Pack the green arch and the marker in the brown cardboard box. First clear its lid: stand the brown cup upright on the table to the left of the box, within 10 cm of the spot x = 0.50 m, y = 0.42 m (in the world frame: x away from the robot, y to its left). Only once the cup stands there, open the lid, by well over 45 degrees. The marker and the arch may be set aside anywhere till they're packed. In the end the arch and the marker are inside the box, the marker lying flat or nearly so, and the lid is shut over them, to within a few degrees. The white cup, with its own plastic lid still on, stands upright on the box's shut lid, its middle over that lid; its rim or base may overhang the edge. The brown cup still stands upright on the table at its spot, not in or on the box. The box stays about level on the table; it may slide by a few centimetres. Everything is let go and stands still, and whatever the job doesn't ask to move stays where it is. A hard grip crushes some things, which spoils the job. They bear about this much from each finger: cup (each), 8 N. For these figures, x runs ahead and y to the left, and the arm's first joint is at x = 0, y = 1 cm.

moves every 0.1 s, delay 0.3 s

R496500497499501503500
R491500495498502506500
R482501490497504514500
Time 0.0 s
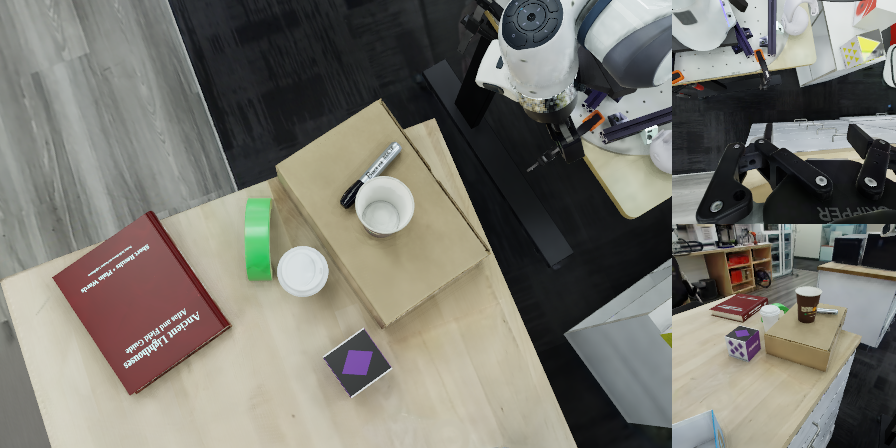C578 R582784350534594495532483407088e644685433

R475502486497506519500
R472503483497507522500
R471503484497507521500
R469503484498507522500
R470502484498508522500
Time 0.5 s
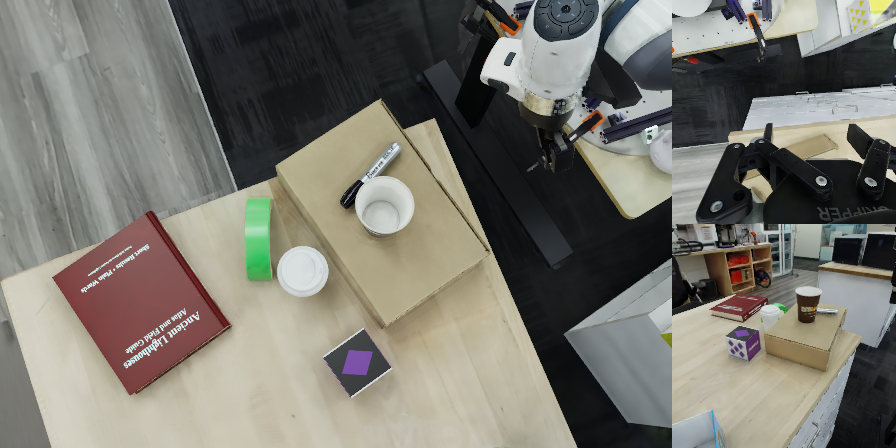C578 R573783344512599488529485405088e649687433

R470502483499508522500
R469502484499508522500
R469502483500509522500
R469502482500509522500
R469501483501509522500
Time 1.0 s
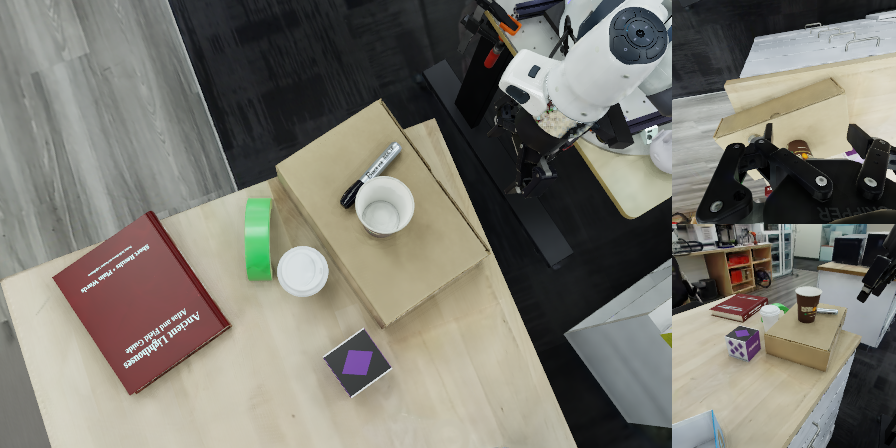C578 R557784336471595486520492402088e655689427

R469500482501509522500
R470500483502509522500
R472500484502509521500
R480500488502506515500
R487499491501504509500
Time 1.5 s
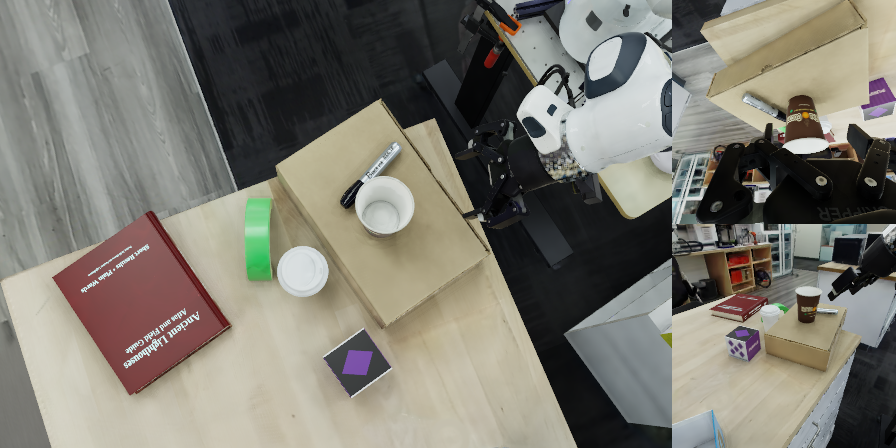C578 R543784328438578493508497400088e661692408

R495498496500502504500
R498499498
hold
hold
hold
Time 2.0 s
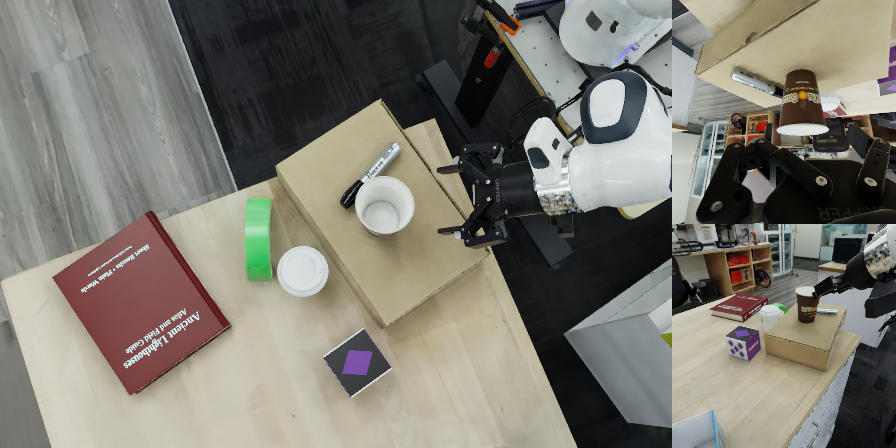C578 R534784323421562502498500400088e669704388

R495503500
R490507500
R479515498
R473521497
R480515497
R483513497
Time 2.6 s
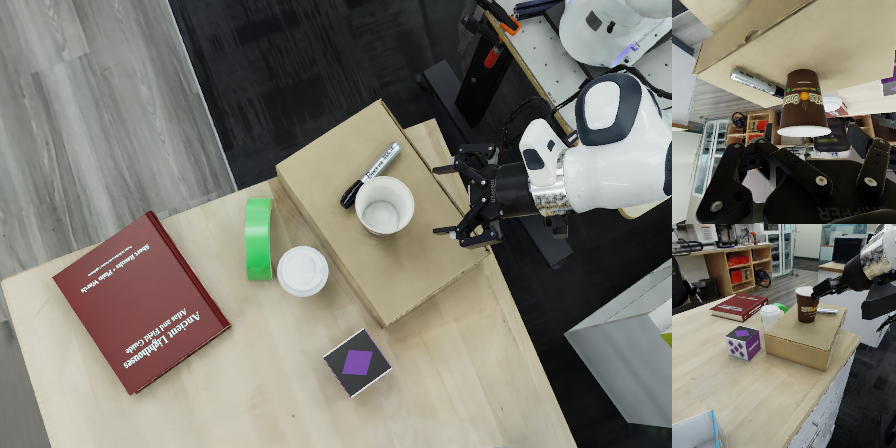C578 R531786323421561502498501400088e668705385

R483516497
R477520499
R476516499
R487510497
R493507497
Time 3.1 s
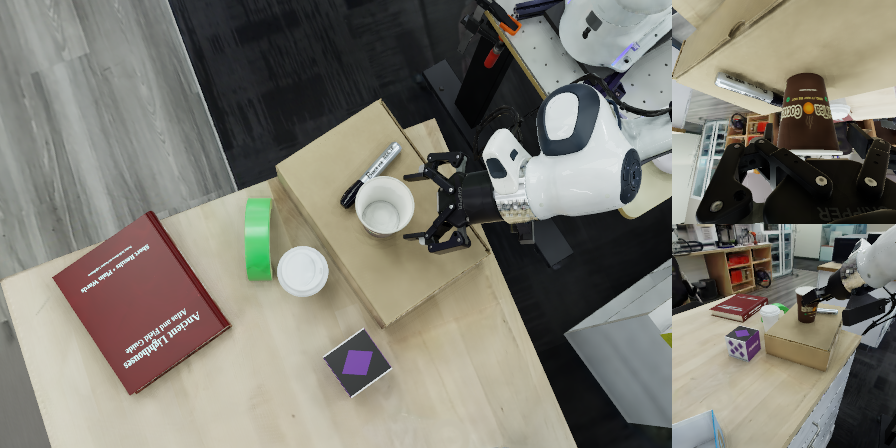C578 R522794322421562503497501400088e660707374

R496502499
R498501500
R500500499499499500494
R500500499499499500494
R499501500500500500495
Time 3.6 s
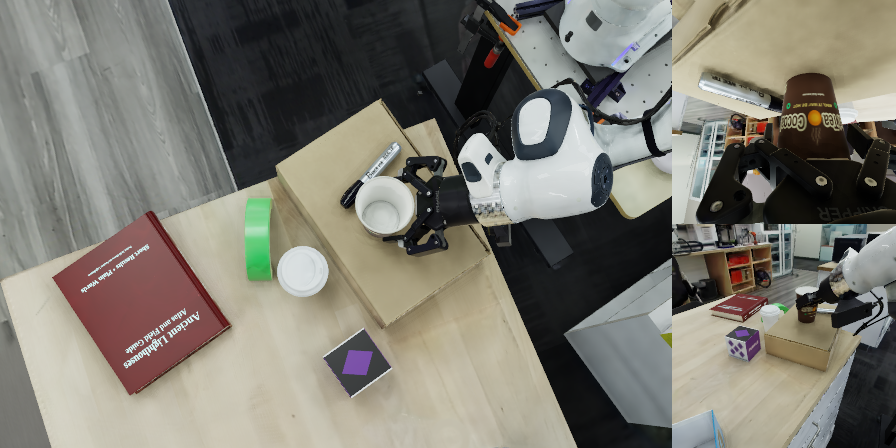C578 R514799322421561502498501400088e654709367

hold
R499495499
R500489500
R500477501
R502470500
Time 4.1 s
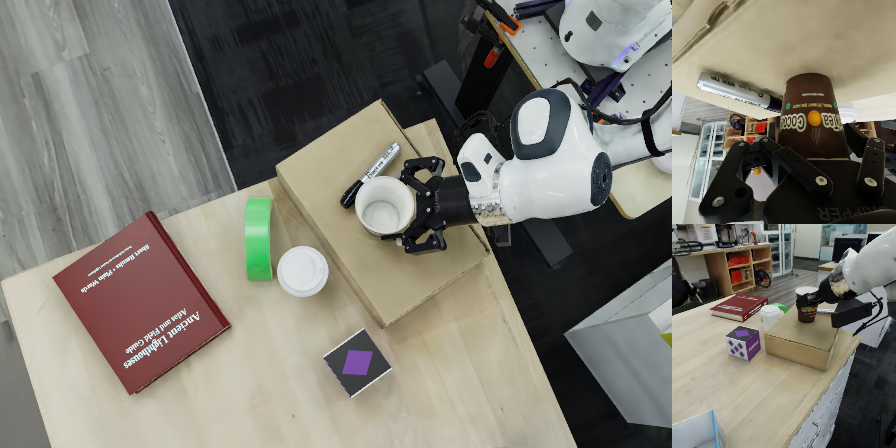C578 R514799322421561502498500400082e654709367

R502474501
R501484501
R501494501
hold
hold
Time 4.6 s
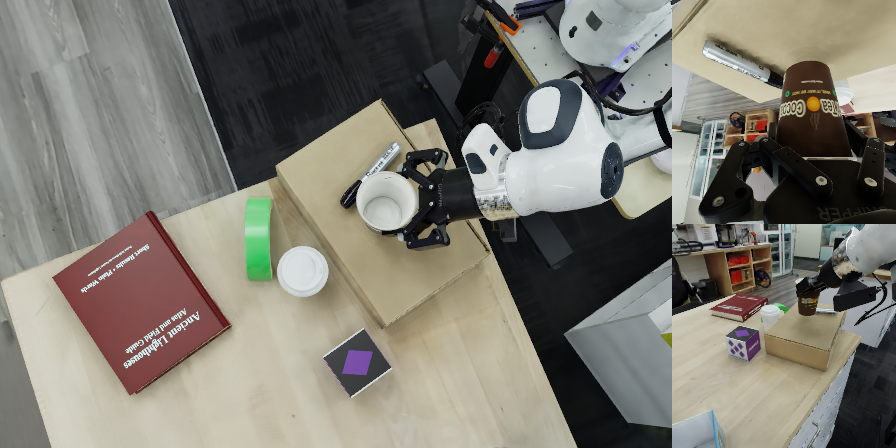C578 R514788322421561502498500400082e655704373

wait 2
R505500495500498500500
R511500489500496500500
R523501476500492500500
R531501467500490500500
R537502462499489499500
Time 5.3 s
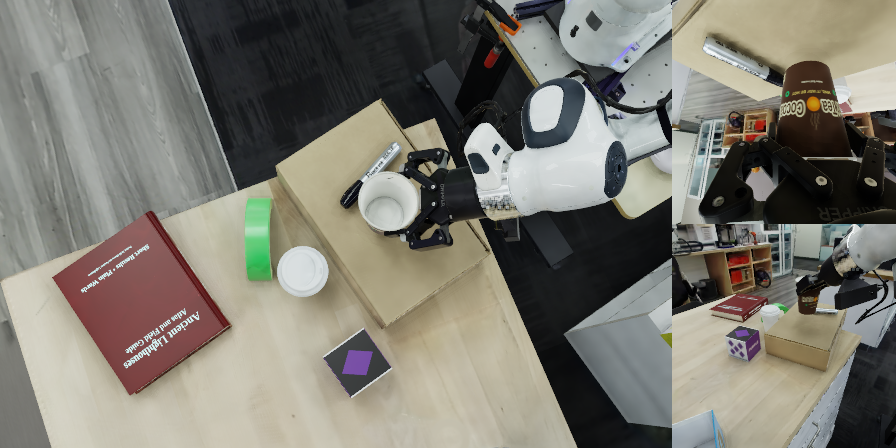C578 R515787321421561500500500400082e656704374

R537504461499489499500
R536507461500488500500
R535510461500489500500
R535515462500489500500
R535517462499489500500
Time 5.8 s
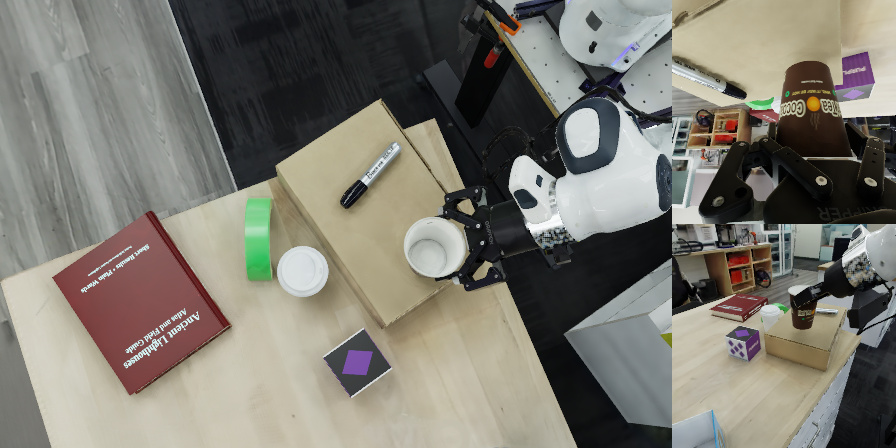C578 R533788302423562484520500402082e661704379

R534522464499490501500
R532524465499491501500
R532527465500491500500
R532527466500491500500
R522530475499493500500
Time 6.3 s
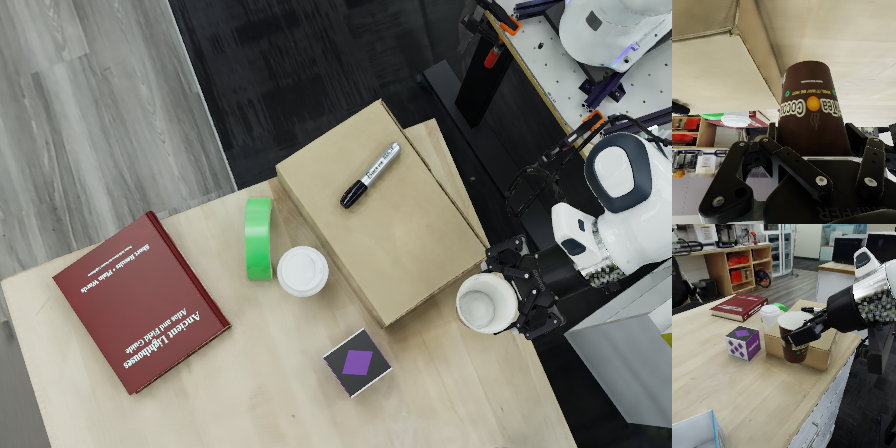C578 R551796284427562470538500408082e664707377

R513533483499496500500
R503532493
R500526496
R499519499
R500515499
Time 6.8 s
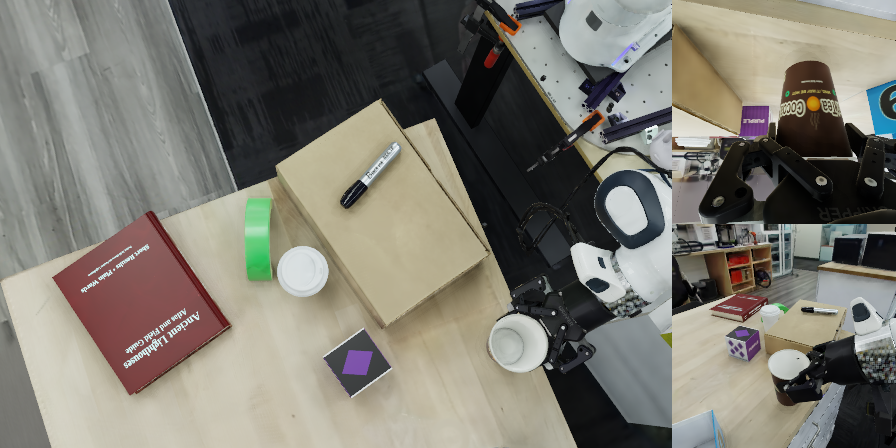C578 R565812269432562460551500414082e668718369

R499508498500500500506
R499504498500500500507
R499502499500500500505
R499502500
R499502500
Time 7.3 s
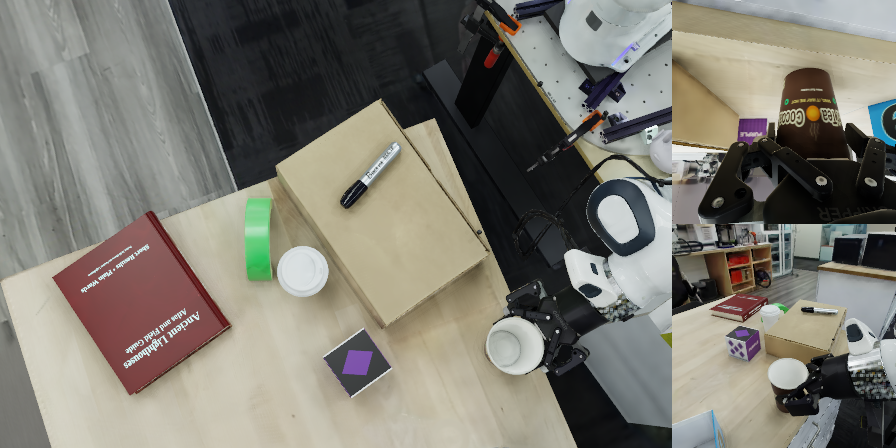C578 R565819269433562460551500414086e669723365

R499502500
hold
hold
hold
hold
hold
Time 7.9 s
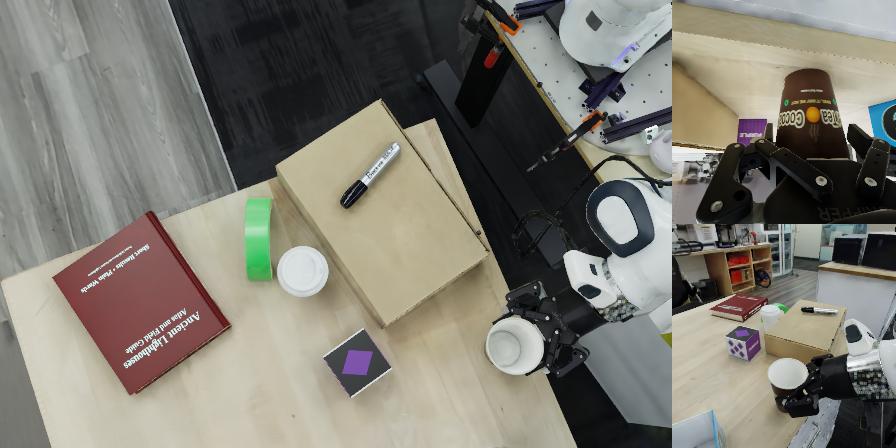C578 R565820269433562460551500414088e669723365

R505495504
R510490507
R523479515
R530472521
R524470533503499496460
R511472542505497492460
R484480547508495488463
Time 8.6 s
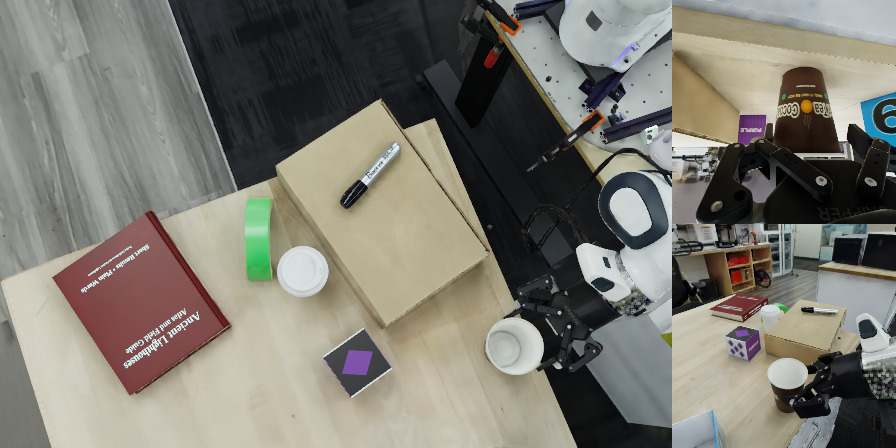C578 R571815271433562459552500415088e670719371

R470486546509494486472
R461491542510495486481
R463493539510495486490
R463495537510496487500
R465496534509497489500
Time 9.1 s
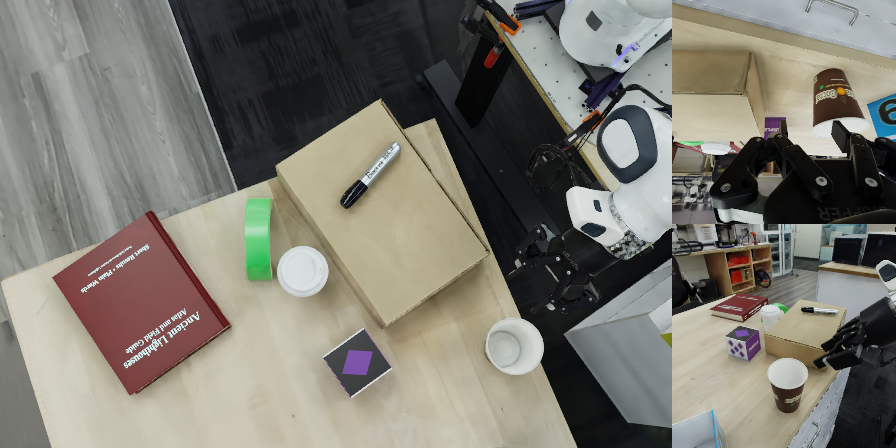C578 R567803292447576463557500418053e654694391

R475499526508498491500e472493520
R472500528509497490500e476495516
R466498532509496488500
R458496537510496487500
R459497535510496487500
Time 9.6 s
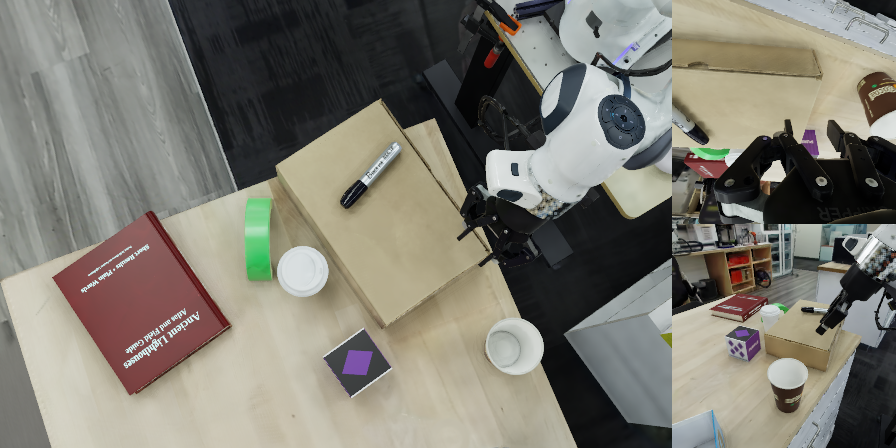C578 R550800307462588471561500421047e629683405

R461497533510496487500
R459497534510496488500
R459497534511496488500
R462497532511496489500
R473498523508498492500
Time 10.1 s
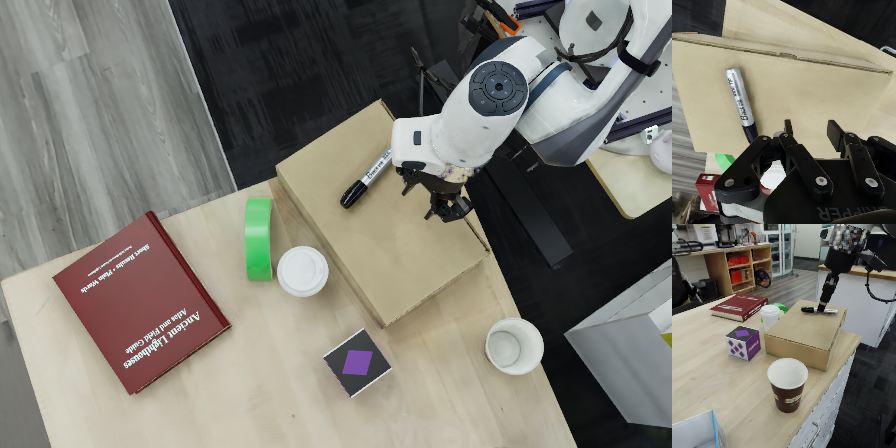C578 R529797325483597485566500425047e618682408

R483500515505499495500
R496503506503499498500
R500503503
R501503503
R501503503
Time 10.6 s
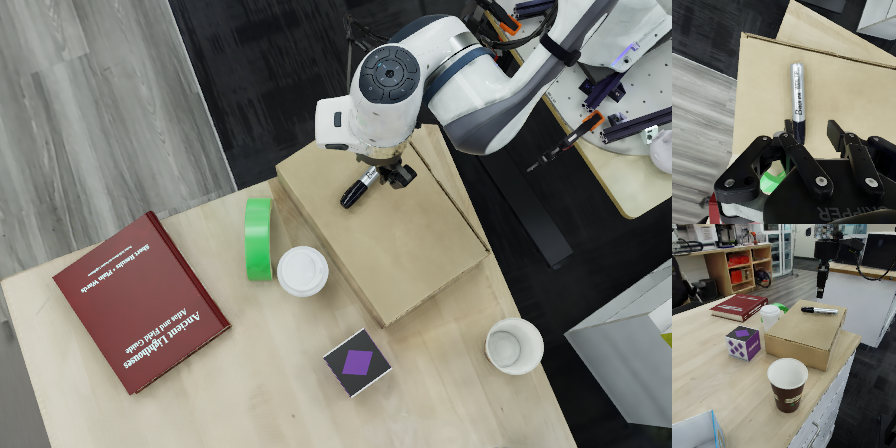C578 R512795339500600498570499428047e603685405

R501503503
R501503503
R501502502
hold
hold
hold
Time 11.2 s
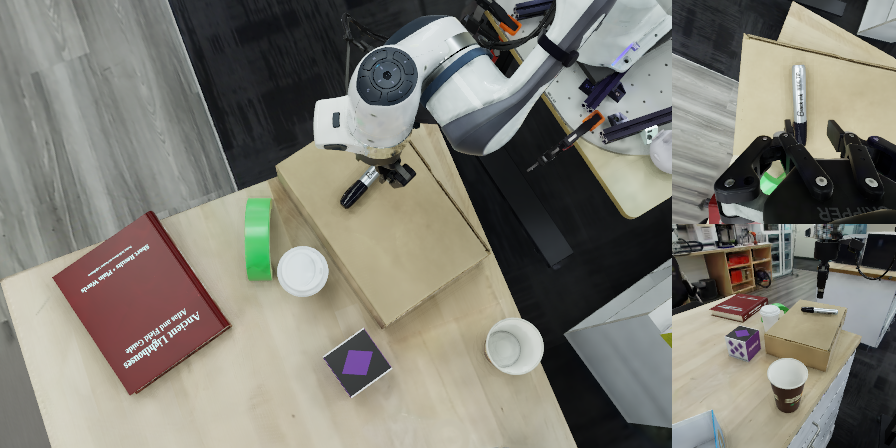C578 R512795340500600499570499428047e603685405

R500506500500499500500
R499511500500498500500
R498523500500496500500
R497530501500495500500
R497530501500495500500
R498523500500496501500
R499513500
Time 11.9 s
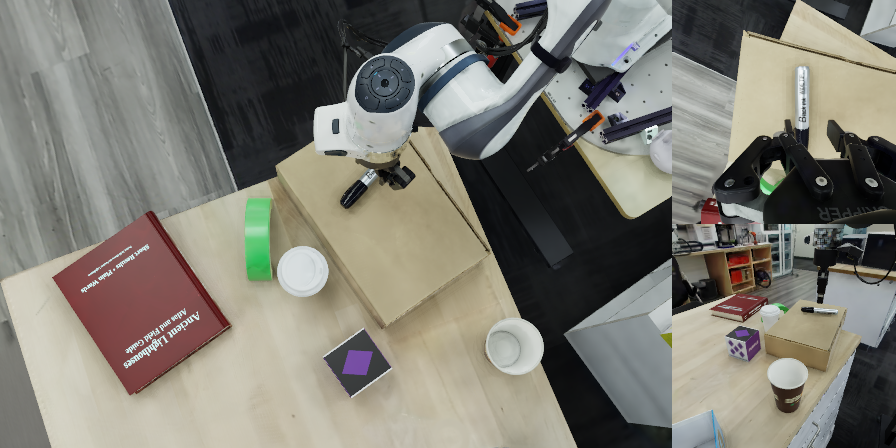C578 R512800340501600500572500431047e601686404

R500509500
R499504500499500500460
R499502500500500500460
R500500500500500500460
R500500499500500500465
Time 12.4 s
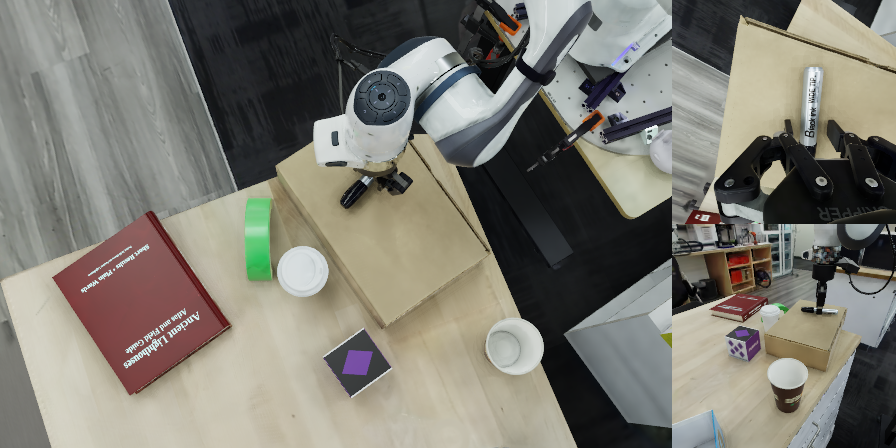C578 R511811340500600500576500435046e595688403

R500500499500500500474
R500501499500500500479
R500495499500500500480
R500490499500500500480
R500477500
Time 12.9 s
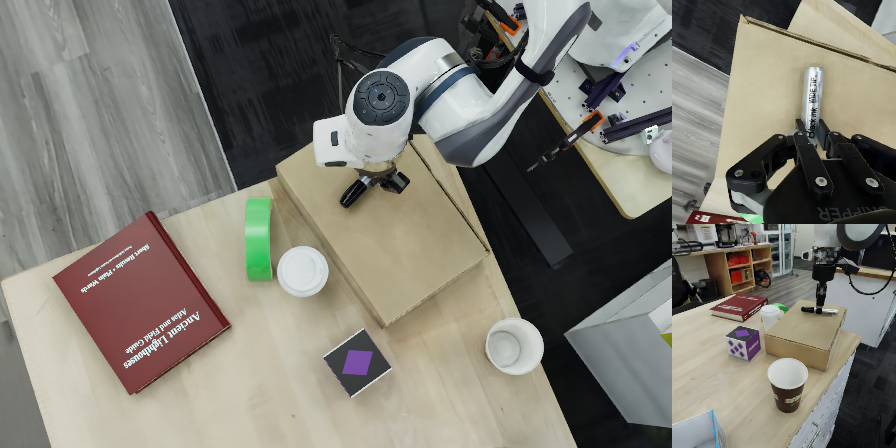C578 R511812340500600500576500434020e596688403

R501468501
R502472501
R502483501
R501496500
hold
hold
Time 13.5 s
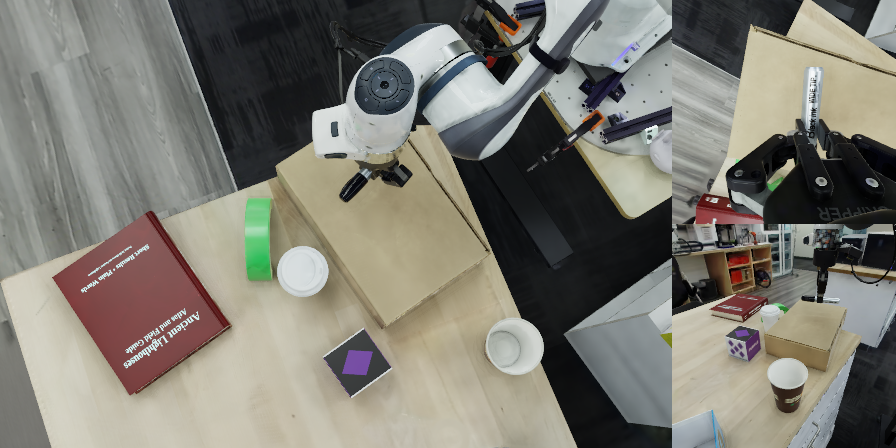C578 R511800340500600501575501434020e600686404

hold
hold
hold
hold
hold
R503500493
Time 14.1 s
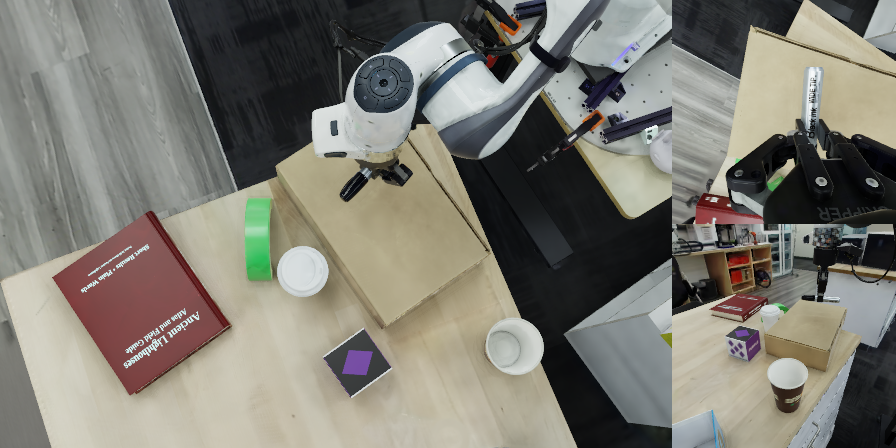C578 R511800340500600500576500434020e600686404

R505500486500499500490
R511501468500498500490
R514503457500497500490
R517503449500496500490
R516503450501496500490
R516502450501497500490
R516503449501497500490
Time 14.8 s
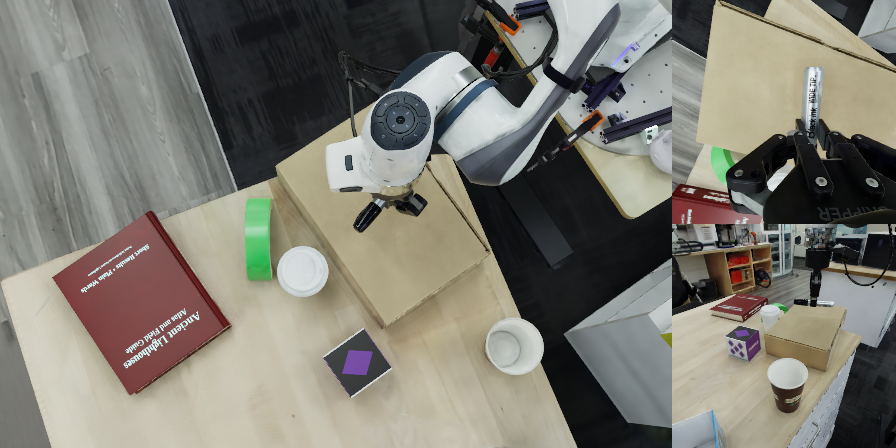C578 R517800325500600499578499438020e598687401

R516503449500496501490
R516503449501496501490
R516504449501497500490
R516504448501497500490
R513510450500496501490
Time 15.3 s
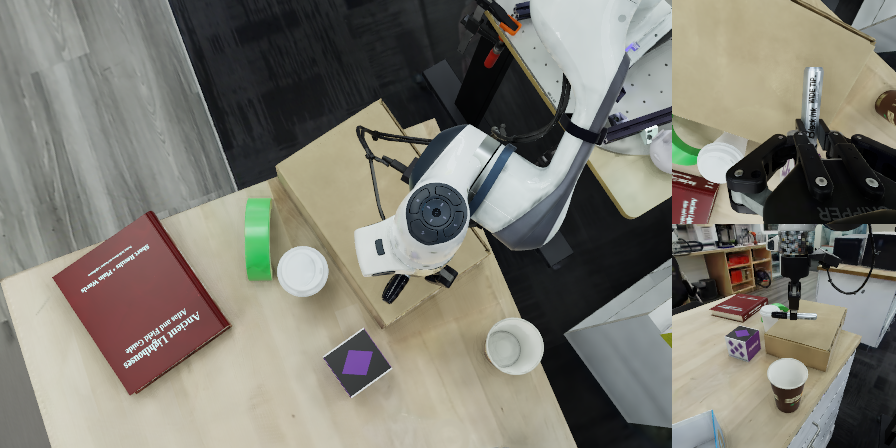C578 R526801301501600499583499444020e592692393

R514515450501496501490
R506531465
R498543479501499500490
R494548493
R497544495e496516486
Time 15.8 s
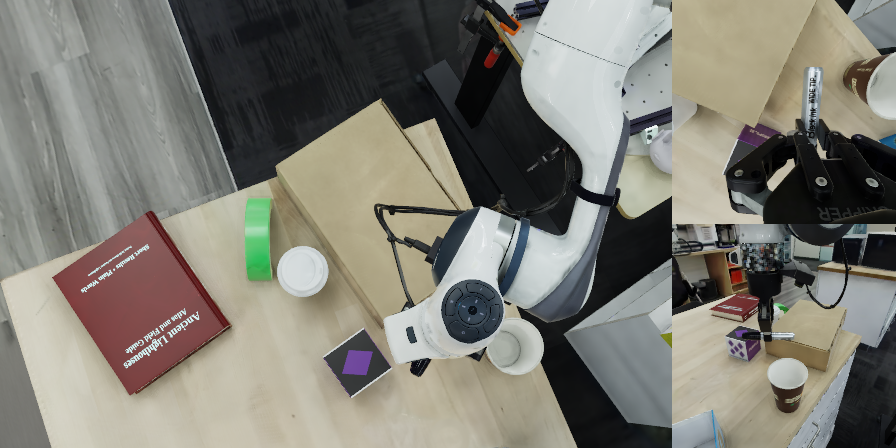C578 R535805274501600499587499450020e585703379

R499533498e500511488
R500527498
R499519500
R498514500
R499507499500500501522
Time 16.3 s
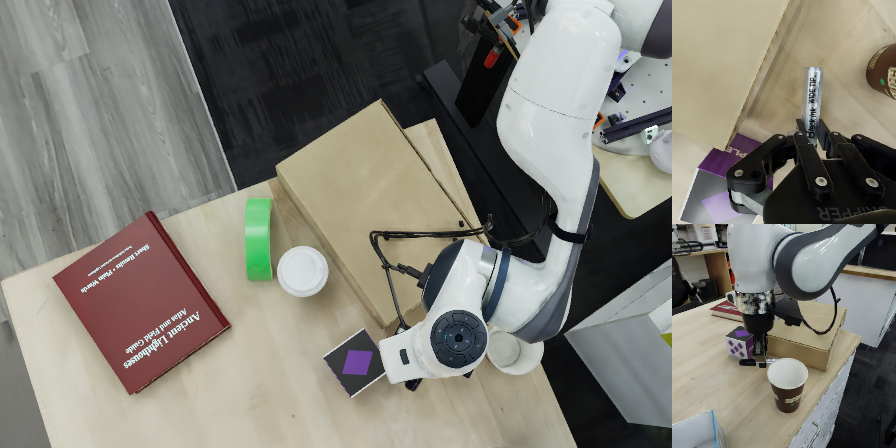C578 R535827269501600500587499451020e580714370

R500504499500500501522
R499502500500500501521
R499502500500500501514
R499502500500500501505
R500502500
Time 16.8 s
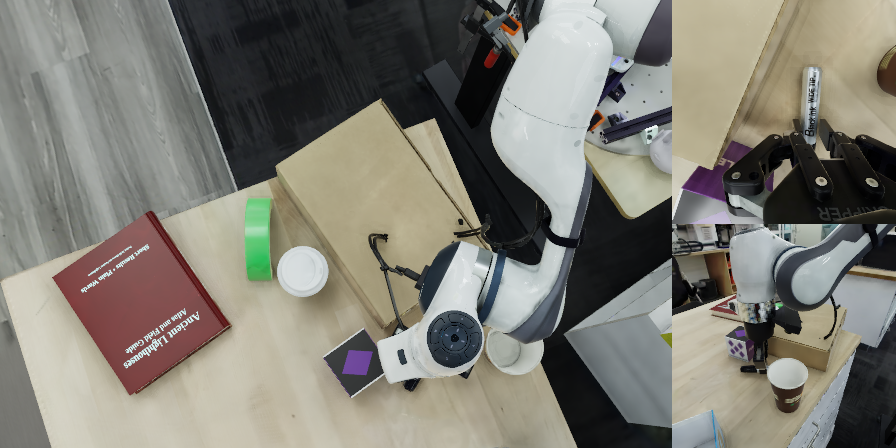C578 R535832269501600500587499451028e579716369

hold
hold
hold
hold
hold
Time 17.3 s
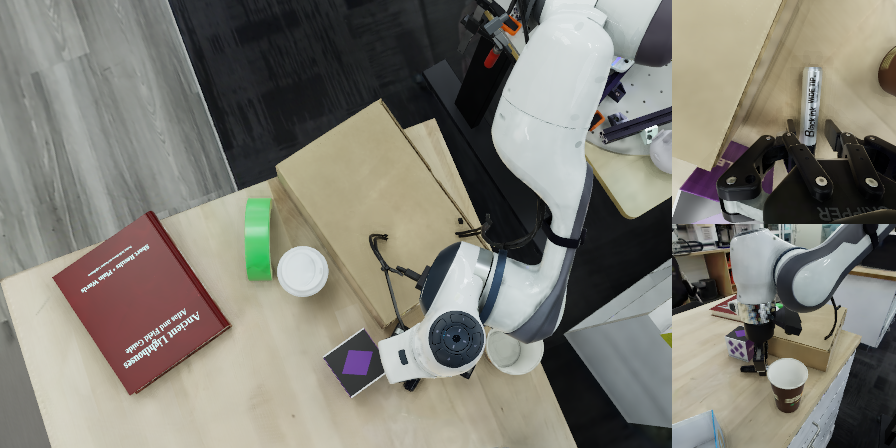C578 R535832269501600500587499451042e579716369

hold
R500493500
R500486500
R499468502
R499456503
R491451509500497499530
R483455515500495500530
R471469522499494500527
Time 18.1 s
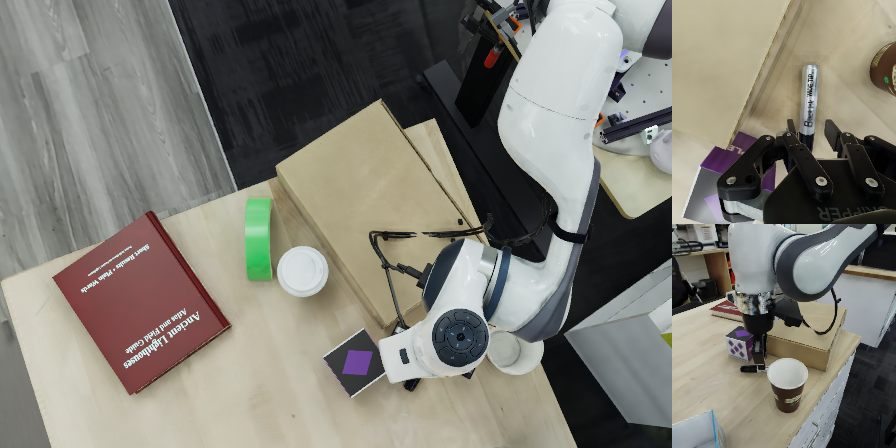C578 R534826269499600500587500451042e580714370

R465478526498492499519
R461489529497491499510
R460493529497491500500
R461497528497491500500
R461499527498491500500
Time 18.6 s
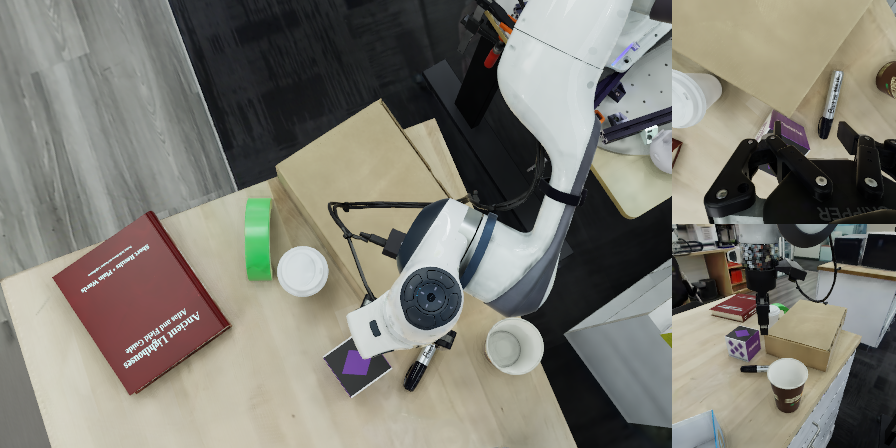C578 R520805279498600498592501461071e581705379

R459500528497491499500
R459501526497490499500
R458501527497490499500
R458501527497491500500
R459500526497491499500
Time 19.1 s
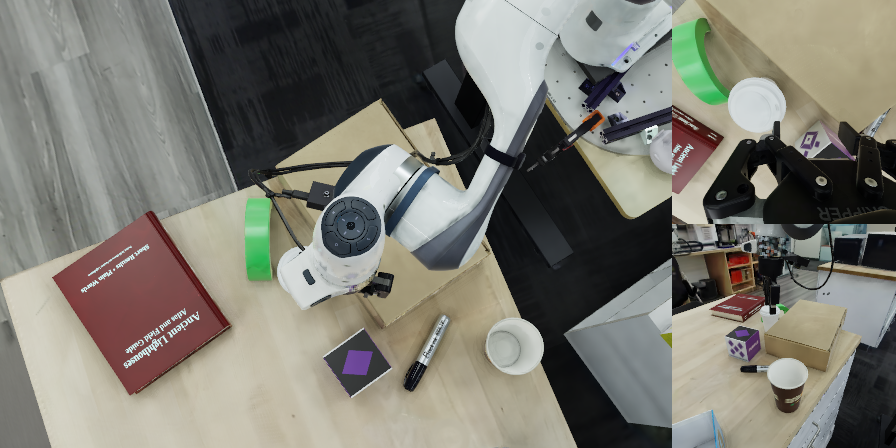C578 R497804295498600494597501477072e575706387

R459500526497490499500
R460500525497491499500
R462500524497492499500
R475499515498494499500
R485499508498496498500
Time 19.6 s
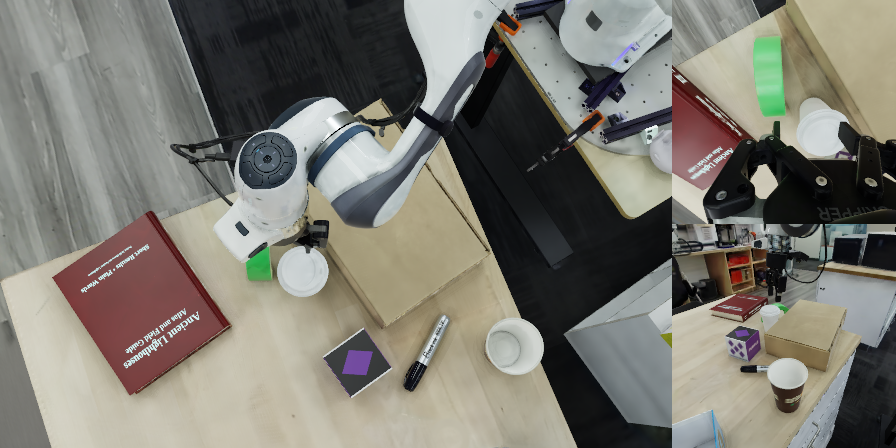C578 R474805311498599489600501494072e566711393

R496499500
hold
hold
hold
hold
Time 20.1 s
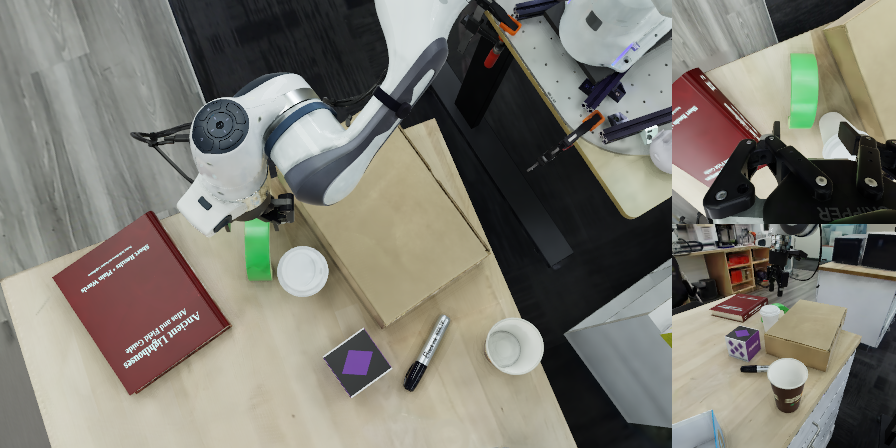C578 R464805318500599487600500501072e560716395

hold
hold
hold
hold
R500506501
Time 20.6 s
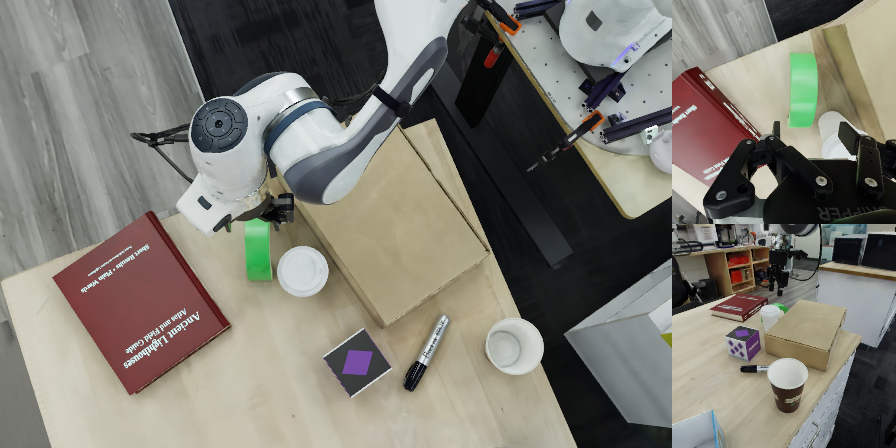C578 R464805318501599486600499501072e560717395

R500512501
R499525500
R499532500
R499531501
R498525501
R499515501
R499511501
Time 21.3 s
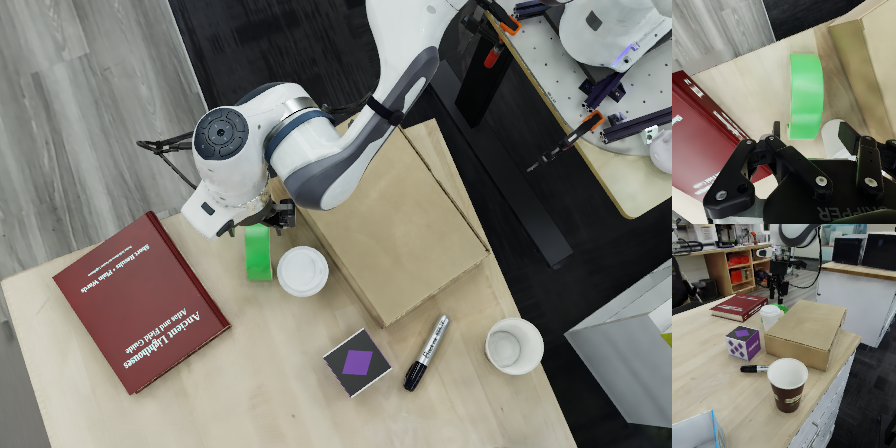C578 R464814318502599486600498501072e558719395

R499505501501500501460
R499502501501500501460
R499501500501500501460
R499501500500500501460
R499501501500500501460
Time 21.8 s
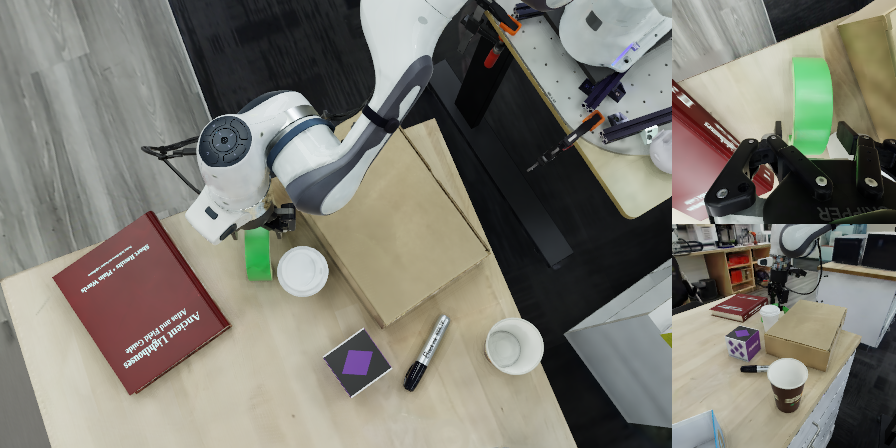C578 R464822318502599486600499502064e556722394

R500502501500500501460
R500496501501500501460
R500490501501500500460
R500477501
R500467500
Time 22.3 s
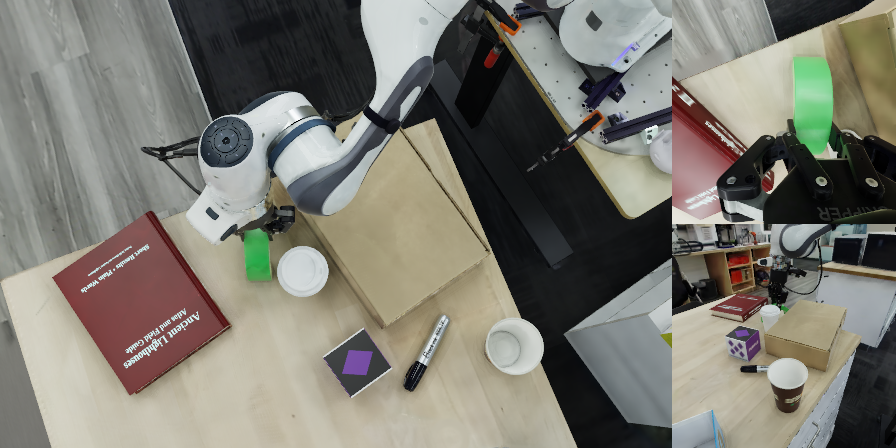C578 R464822318501599486600499502041e556722394

R502472499
R502483499
R501495499
R500497499
R501498499
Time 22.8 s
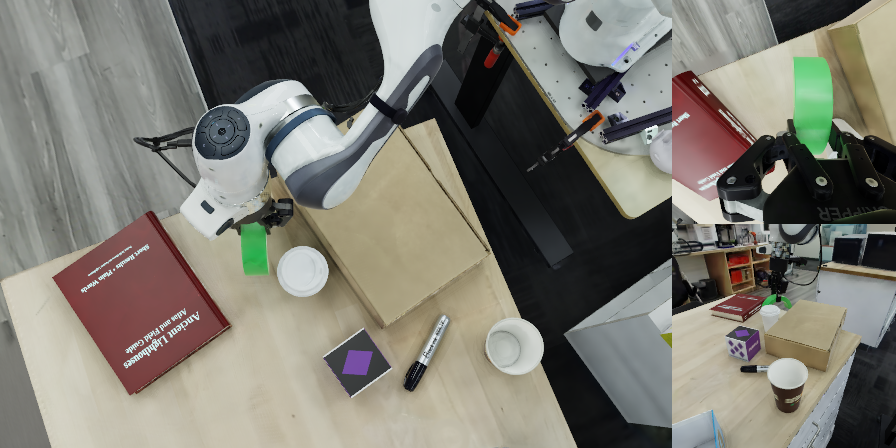C578 R464811318500599487600500502041e559718395

R500498499
R501498499
R501498499
hold
hold
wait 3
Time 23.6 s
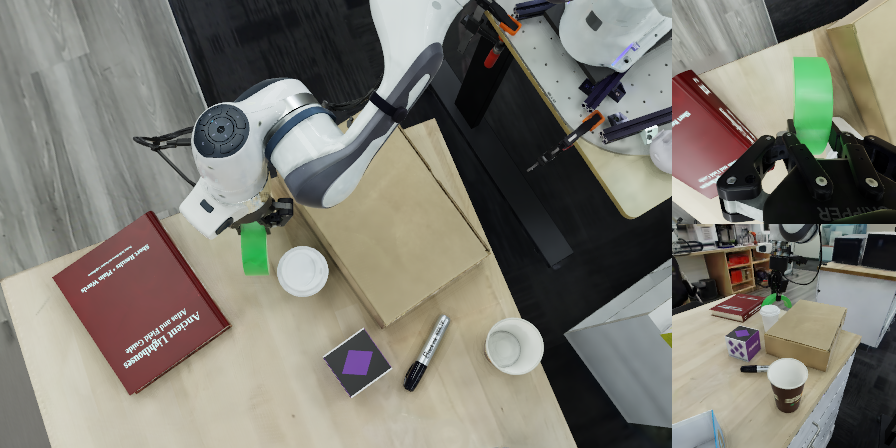C578 R464810318501599487600499502041e559718395

hold
R498494495500502500490
R496488491500503500490
R496474479500506500490
R496466471500509500490
R505464463501512500490
R513470460501514500490
R525483459501514501490
R532491462501514501490
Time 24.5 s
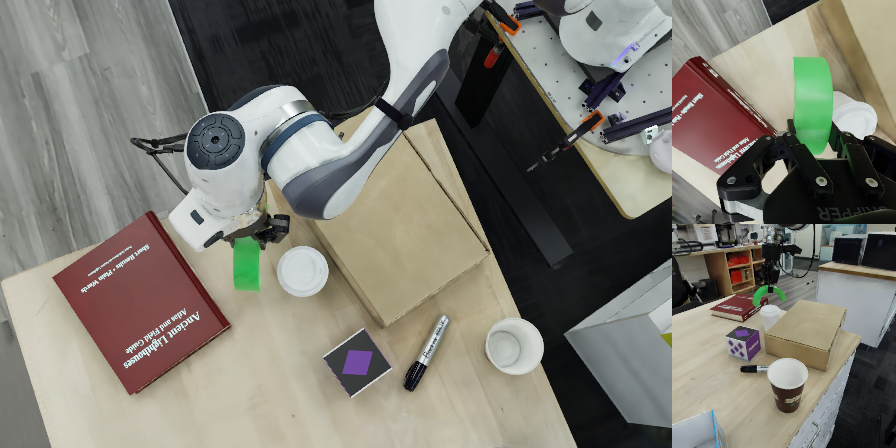C578 R463797308499599486600499490041e560719390

R538499466501514501490
R540502468501513501490
R541505469501513501490
R541504468500513502490
R541503468500512502490
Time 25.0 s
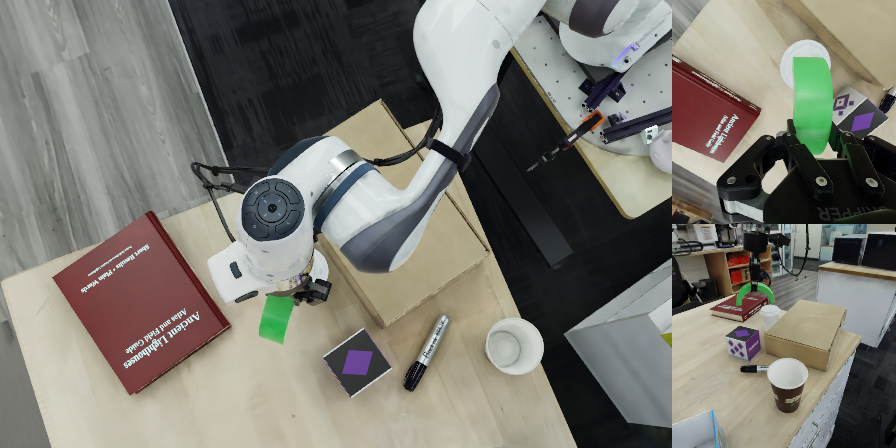C578 R480790287497599487594499465041e567717381

R541504469501512501490
R540504469501513501490
R540504468501513501490
R541505468500513501490
R541506468500514501490
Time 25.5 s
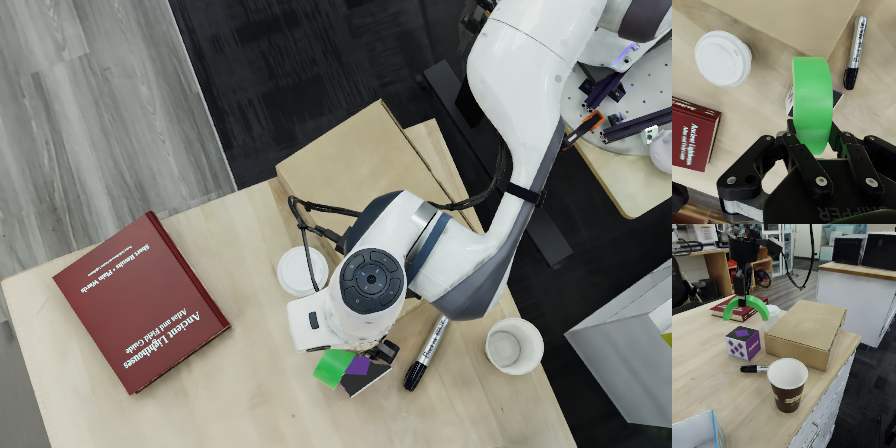C578 R503792269494599488583499444041e577712375

R540511469500515501490
R540515470501515502490
R534527477501515502490
R530535482500515501490
R515541490499510501490
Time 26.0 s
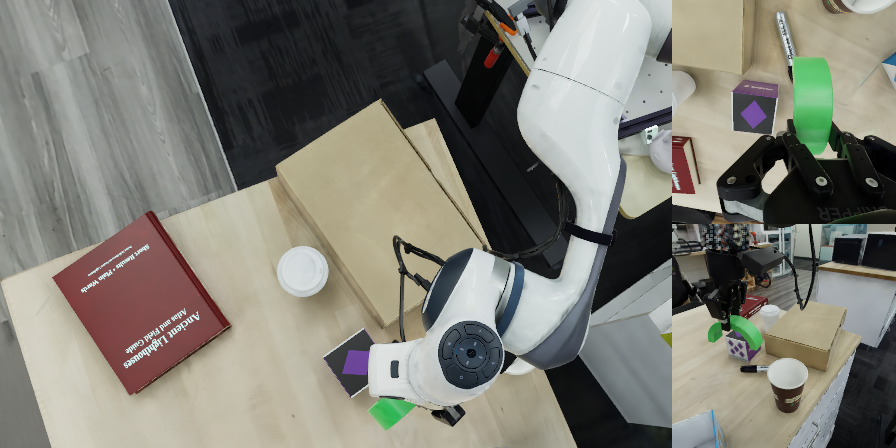C578 R527795252491599491566499425041e584714367

R505541496500505502490
R499534499
R499527498
R499517499
R498513500
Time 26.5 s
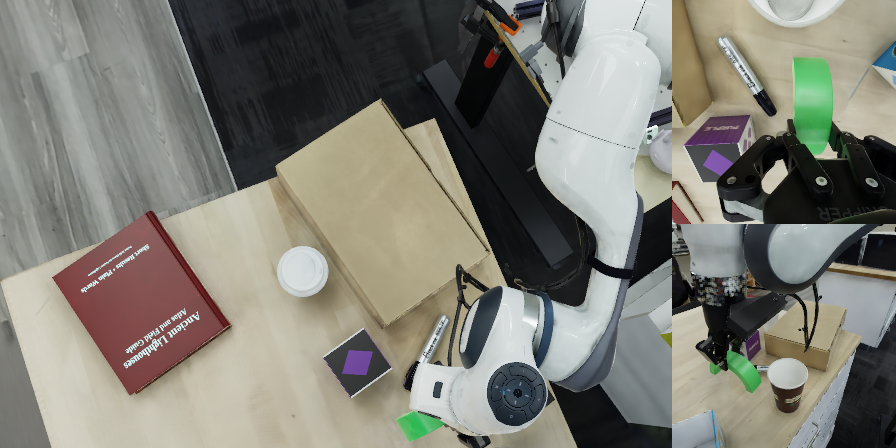C578 R538814246489599494551500414041e588719360

R499507499499500501516
R499503499500500501516
R499500499500500501516e505500497
R499500500500500500510
hold
